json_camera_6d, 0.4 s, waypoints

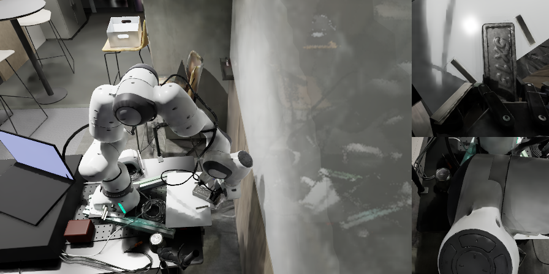R 28 277 1210, -35 57 75, 49 -57 66, 45. Camera 1103, 0 -73 -69
{"arm": {"position": [0.028, 0.277, 1.210], "rotation": [-0.802, -0.592, 0.079, 0.488, -0.572, 0.660], "gripper": 0.045}}

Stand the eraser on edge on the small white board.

{"arm": {"position": [0.010, 0.207, 1.176], "rotation": [-0.774, -0.481, 0.412, 0.580, -0.277, 0.766], "gripper": 0.005}}
